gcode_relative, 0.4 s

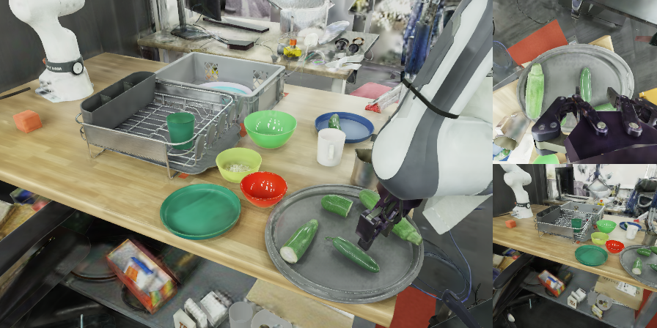R 327 -52 91, 14 7 -99, -25 97 3, 55. Camera -47 369 602, 76 -33 -56, -40 -92 0

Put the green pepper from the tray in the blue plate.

G91 G1 X-7.8 Y3.0 Z-10.7 A-0.3 B0.5 C-0.4 S54.5
